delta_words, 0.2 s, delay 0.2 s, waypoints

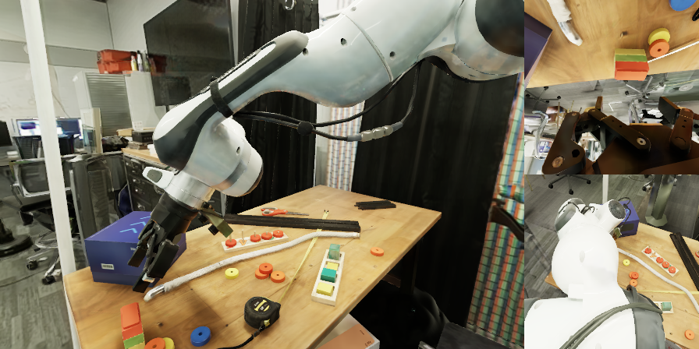R -246 299 419, -52 81 -29, 51 2 -86, 82. Camera 426, -1 24 97, 100 3 0

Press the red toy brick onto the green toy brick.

R right 20 up 14 away 1 tipright 3 open 1
